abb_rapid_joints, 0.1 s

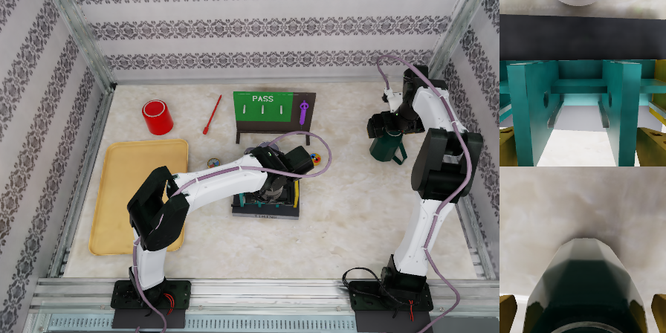R joints -9 121 102 -58 -4 -16, 452 -368 89, 22 2 -98, 12 -99 1, 92. L joints -58 109 86 -58 -12 -54, 240 -3 93, 25 0 -97, -4 -100 -1, 72. Camera -185 17 963, 51 3 -86, 1 -100 -3
T_ROB_R: MoveAbsJ [-9.0,120.7,101.7,-58.4,-3.6,-16.1], vmax, fine, tool0;
T_ROB_R: g_MoveTo 92.4;
T_ROB_L: MoveAbsJ [-57.6,109.3,85.7,-58.4,-11.6,-53.7], vmax, fine, tool0;
T_ROB_L: g_MoveTo 72.2;

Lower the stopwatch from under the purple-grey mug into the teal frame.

T_ROB_R: MoveAbsJ [-9.1,120.0,101.9,-59.9,-3.5,-16.1], vmax, fine, tool0;
T_ROB_R: g_MoveTo 93.0;
T_ROB_L: MoveAbsJ [-57.6,107.2,85.2,-58.6,-12.1,-53.9], vmax, fine, tool0;
T_ROB_L: g_MoveTo 73.1;
